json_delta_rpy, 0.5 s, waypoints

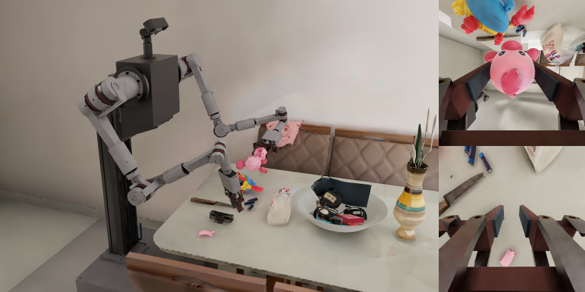R 484 -193 91, 12 31 -94, 82 -56 -8, 27. L 472 211 172, -15 -94 -29, 99 -16 0, 64. Camera 944 -1678 926, -32 88 -34, 94 34 0

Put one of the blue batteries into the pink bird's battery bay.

{"right": {"position": {"x": 10.0, "y": 134.0, "z": -39.8}, "rotation": {"roll": 2.6, "pitch": -6.6, "yaw": 28.4}, "grip": 0.34}, "left": {"position": {"x": 0.0, "y": 0.0, "z": -0.1}, "grip": 0.28}}
